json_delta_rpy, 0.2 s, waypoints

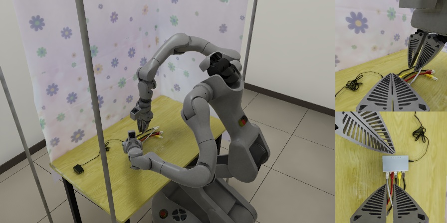R 384 127 103, 15 0 -99, 98 -10 15, 15. L 391 224 108, 69 -62 -38, -67 -75 0, 0. Camera -584 1223 1241, 48 -67 -56, -82 -58 0

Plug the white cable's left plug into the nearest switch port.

{"right": {"position": {"x": 0.2, "y": -2.7, "z": 0.0}, "rotation": {"roll": -0.7, "pitch": -0.1, "yaw": 0.0}, "grip": 0.11}, "left": {"position": {"x": 0.0, "y": 0.3, "z": 0.2}}}
